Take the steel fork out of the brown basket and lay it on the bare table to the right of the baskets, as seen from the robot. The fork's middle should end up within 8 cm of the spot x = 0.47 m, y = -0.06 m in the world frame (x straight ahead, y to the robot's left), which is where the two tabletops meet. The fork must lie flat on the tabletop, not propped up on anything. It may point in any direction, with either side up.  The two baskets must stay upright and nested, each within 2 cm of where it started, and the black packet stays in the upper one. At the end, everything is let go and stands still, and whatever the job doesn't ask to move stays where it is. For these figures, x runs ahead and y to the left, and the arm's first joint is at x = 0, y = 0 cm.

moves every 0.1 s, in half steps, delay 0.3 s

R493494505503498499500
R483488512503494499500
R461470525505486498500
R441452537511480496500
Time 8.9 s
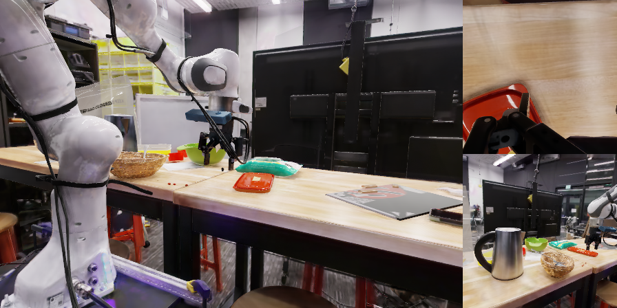C509 R489552462494600502416494554089e408443386

R414430551516472495500
R392414558518466496500
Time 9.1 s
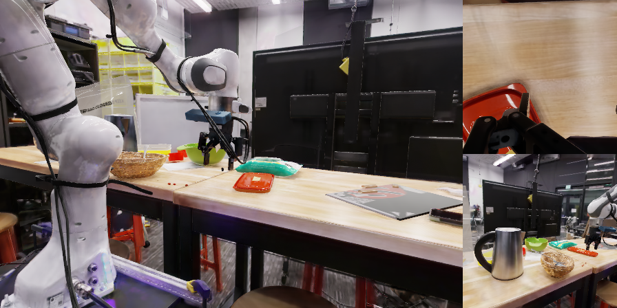C509 R488552463494600502416494554089e408443386

R376410559521462495500
R371414560522462496500
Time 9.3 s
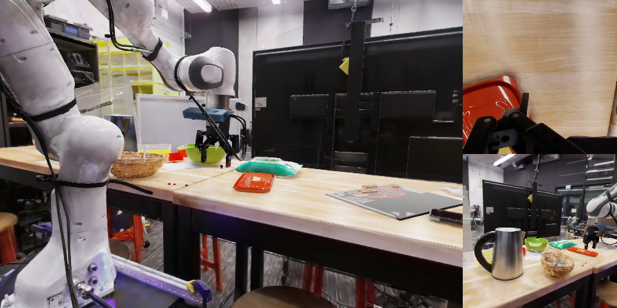C509 R485549466495600503413494549089e407444384

R366430562522460496500
R364444561522460496500
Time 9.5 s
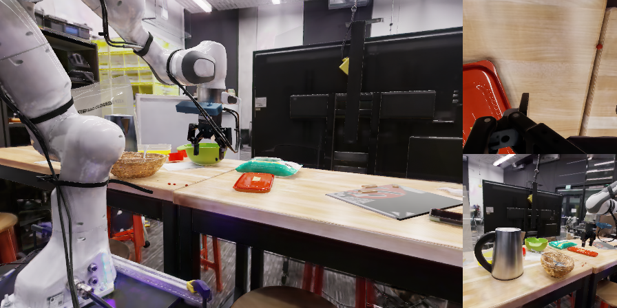C509 R478544472496600507409494542089e404445380

R362462565521460495500
R362474569521460495500
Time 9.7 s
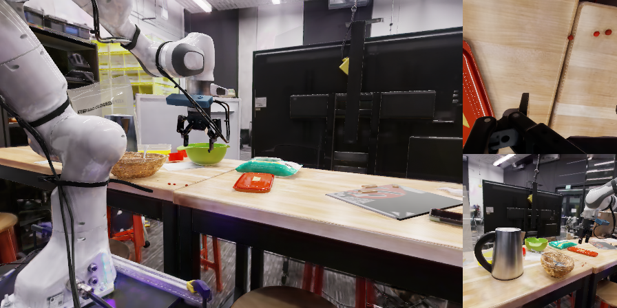C509 R469538478497599512406493533089e402447374

R364482575521460493500
R366488578524460492500
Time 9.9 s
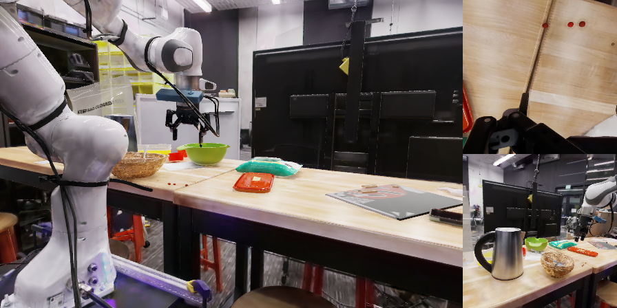C509 R457533484496598517402493521089e402450369

R369488577524460492500
R369488577523462494500
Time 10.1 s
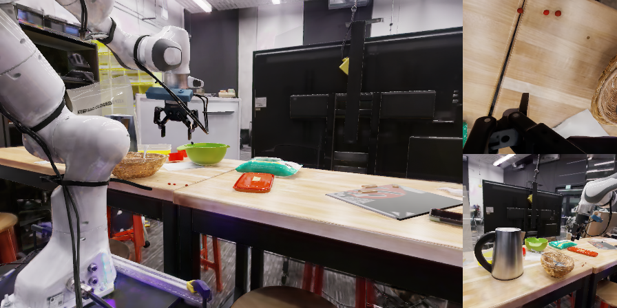C509 R449532489496598520401493513089e402450367

R384488569521464495500
R396490564518468496500
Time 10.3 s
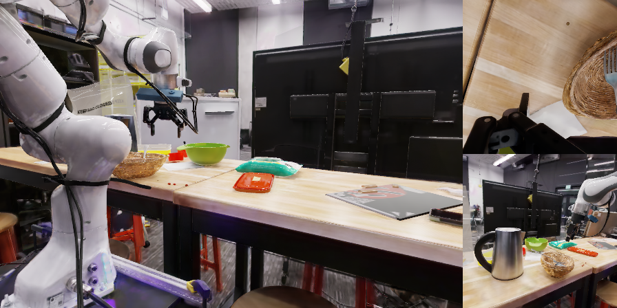C509 R439531495496597525400495503089e404451366

R426496550513476496500
R448498541511482496500
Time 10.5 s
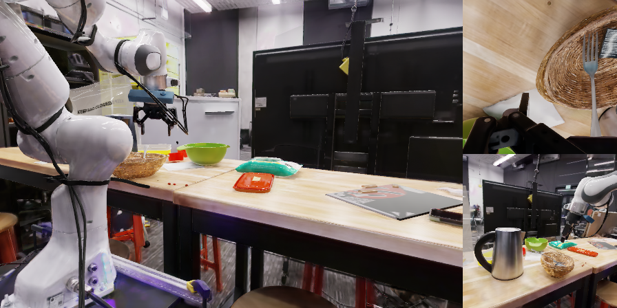C509 R429530501495595529400497493089e406451365

R472500529505488498500
R487498518504494500500
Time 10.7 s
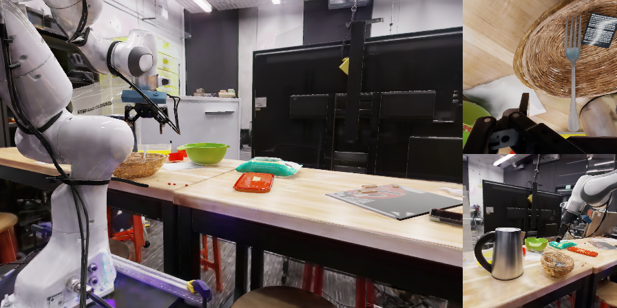C509 R421529505493594533401498485089e408450366

R494496512
R496494512
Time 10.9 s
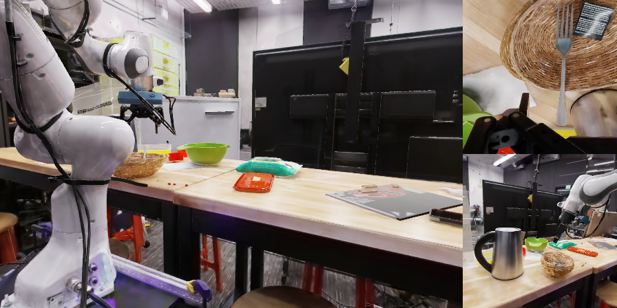C509 R417529507493594535402500481089e409450367

R497494510
R497494510
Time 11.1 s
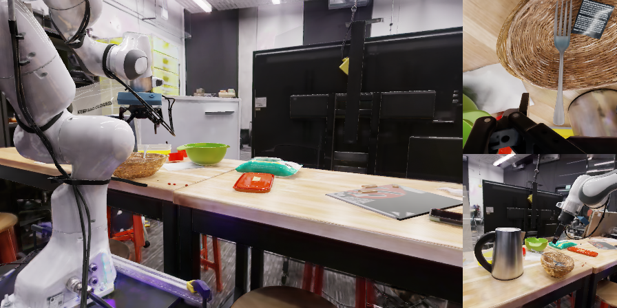C509 R416530508493594535402500480089e409449367

R498496508
R499498506
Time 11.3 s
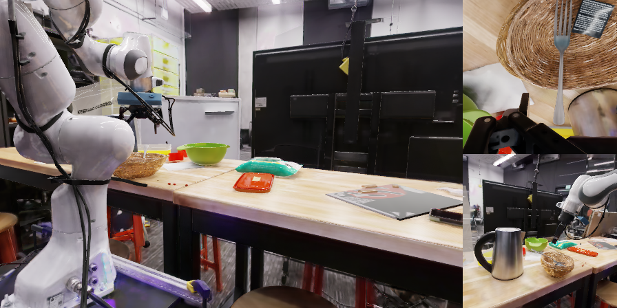C509 R416530508492593535402500480089e409449367

R500498504
hold
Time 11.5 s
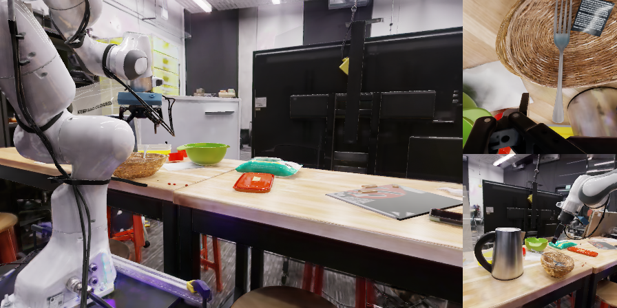C509 R416529508492593536402500480089e409449367

hold
hold
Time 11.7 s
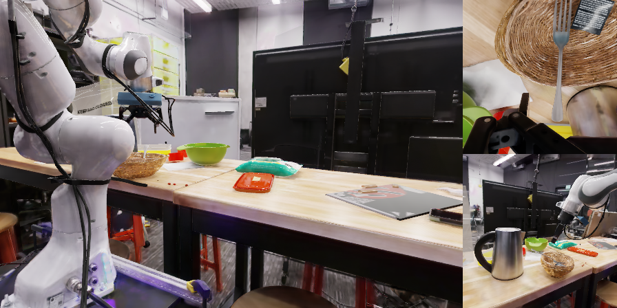C509 R416529509492593536402500479089e409449368

hold
hold
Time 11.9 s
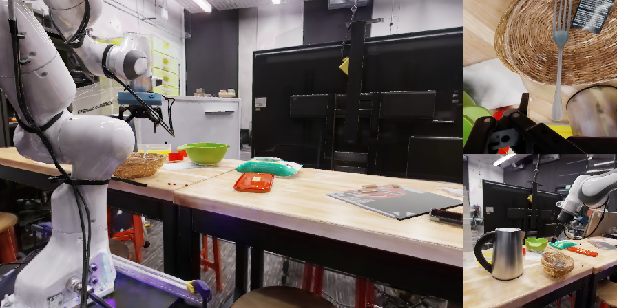C509 R415529509492593536402500479089e409449368

hold
R503518499498500499481
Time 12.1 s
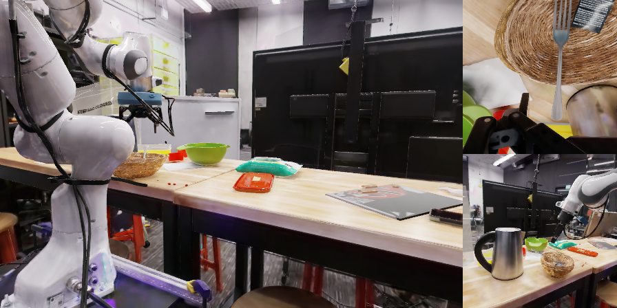C509 R415529509492593536402500479089e409449368

R502536501498498499481
R502566505496498498460
R504594506496498498461
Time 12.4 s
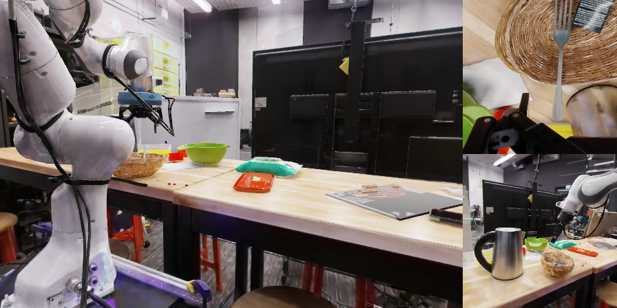C509 R416529509492593536402500479087e409449368

R500602509496500498465
R495598513496500498475
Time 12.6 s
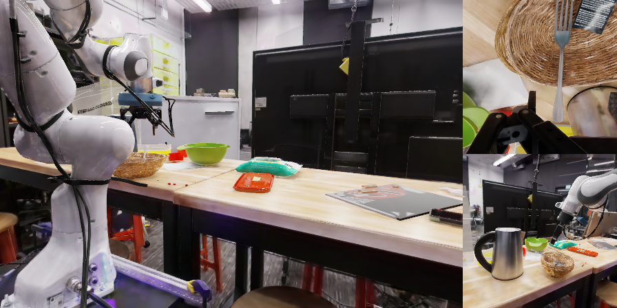C509 R416531510492593536402500479071e409448370

R493578514498500499484
R490562515500498500494
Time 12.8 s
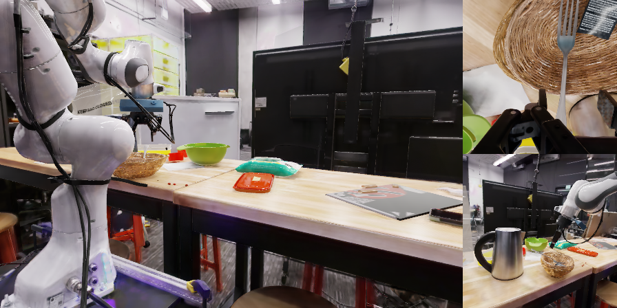C509 R417539511493594534402500479047e409447374

R488544510
R488532505
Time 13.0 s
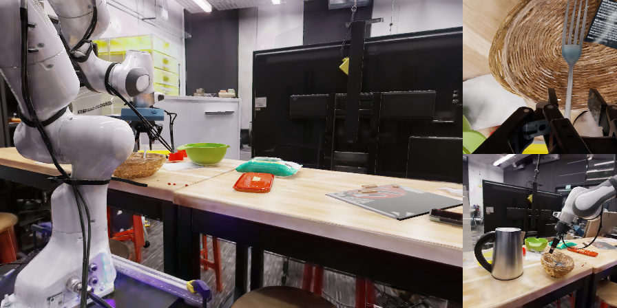C509 R417544512493594534402500479035e409445378

R488520501
R488510496
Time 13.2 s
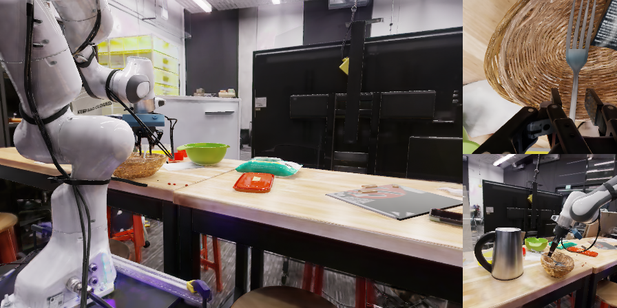C509 R417549513493594533402501479032e410444383

R489506495501498503489
R488504494501498503489
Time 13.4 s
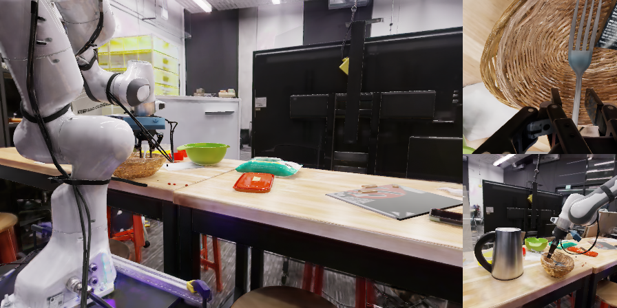C509 R417550514493594533402501479032e410443384

R489504495502498501471
R489504495502498501479
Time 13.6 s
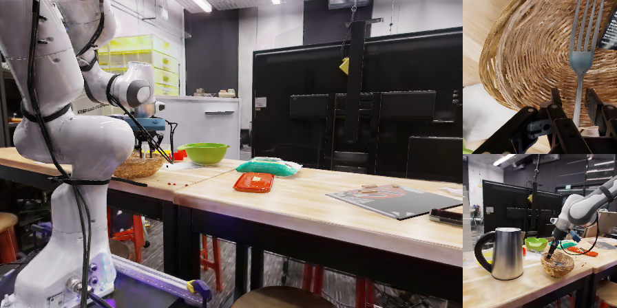C509 R417551514493594533402501479030e410443385

R492504494502500501480
R496504494502500501490
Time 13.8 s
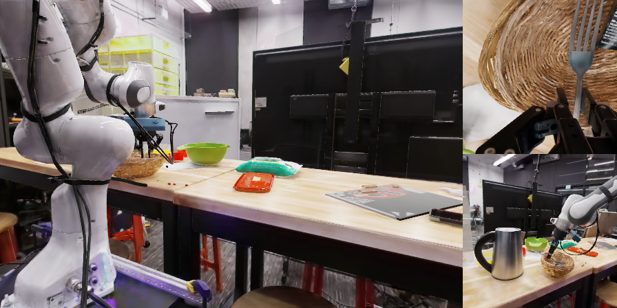C509 R417551514493594533402500479020e410443385

R500494496499502502493
R501484494497502501493
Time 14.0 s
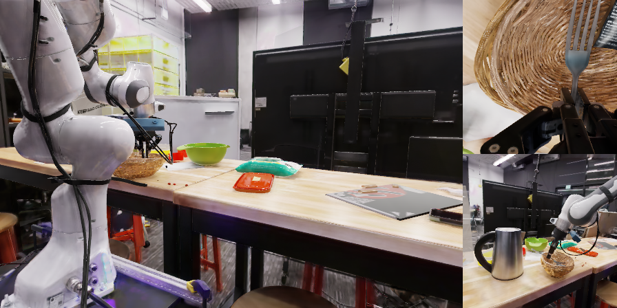C509 R416551514493594533402501478008e410443385

R500450496489502499493
R500418496481502497493
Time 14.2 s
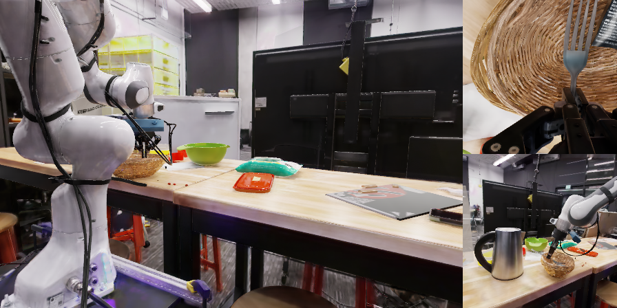C509 R415552514493594534403500478007e411443385

R515390492472506493493
R537376489469510491493
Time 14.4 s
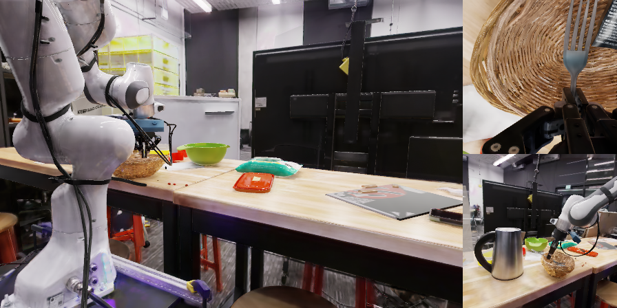C509 R415552514492594533403500478007e411443385

R583400477471524490493
R620430466475534492493
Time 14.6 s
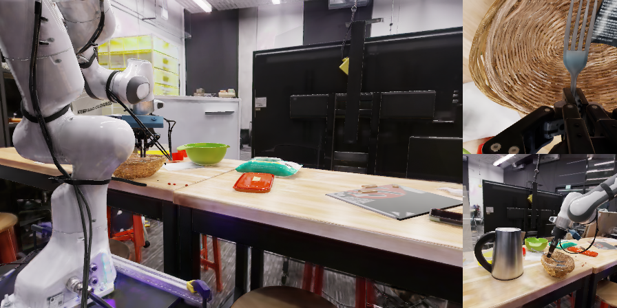C509 R414547513491595529403498477007e411444384

R650460455477544493493
R663476448479548494493
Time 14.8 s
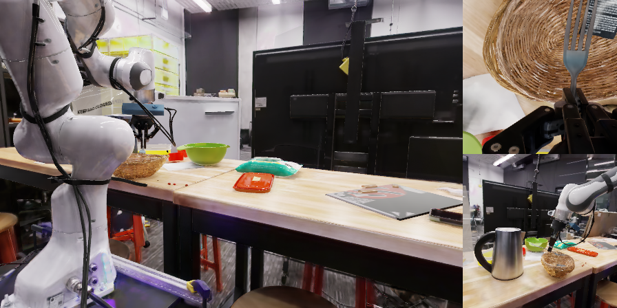C509 R417537513493597522402497480007e410444383

R640482454483542494493
R610484464487534495493
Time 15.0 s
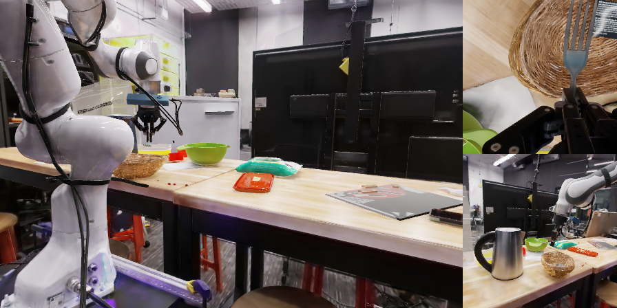C509 R427534510496598518401498489007e409444383

R566488480489522495493
R538488488491514495493
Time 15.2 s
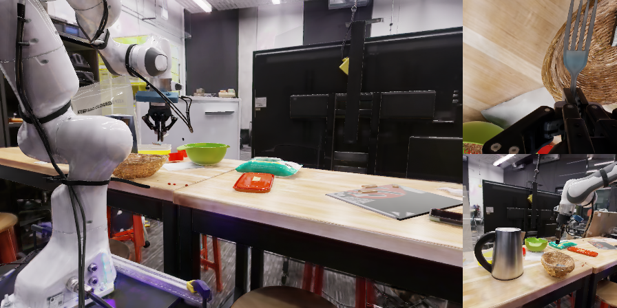C509 R435534507497599516400498497007e408444383

R521490493491508495493
R516490495491506495493
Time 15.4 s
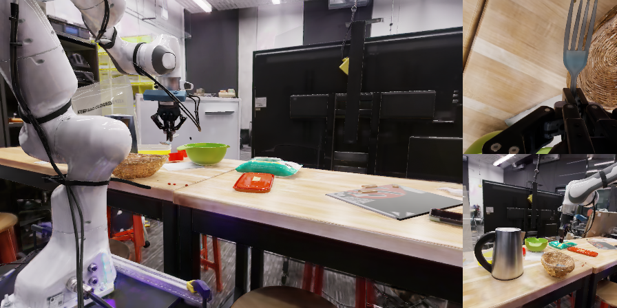C509 R443533505498599514400498504007e408444383

R516490495491506495493
R516490495491506495493
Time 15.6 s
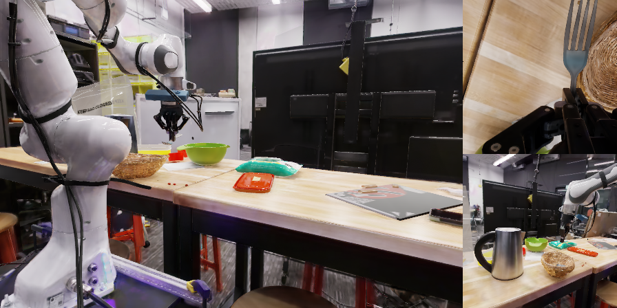C509 R444533504499599514400498507007e408444383

R514490498493504496493
R510494498495504497493
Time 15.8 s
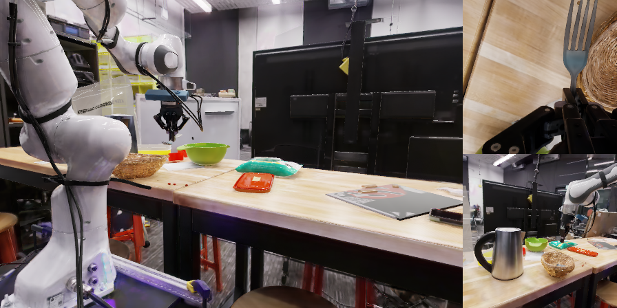C509 R444533504499599514400498507007e408444383

R504498500
hold
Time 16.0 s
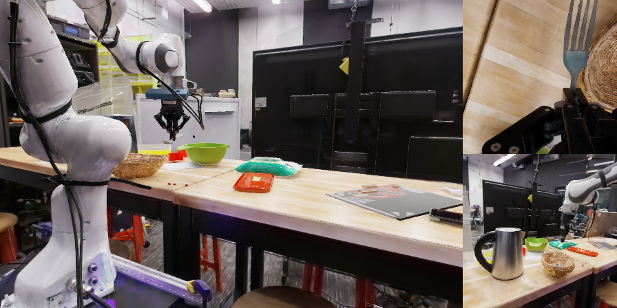C509 R445532504500599512400499508006e408444384

hold
hold
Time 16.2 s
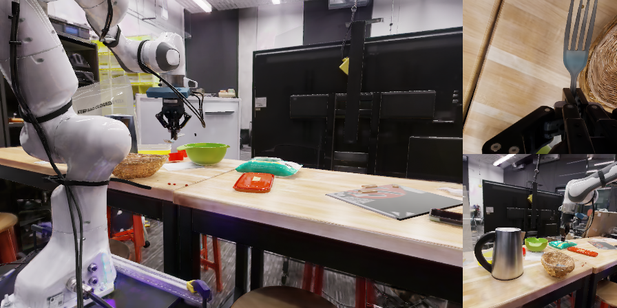C509 R447532504500599510400499509006e408444385

hold
hold
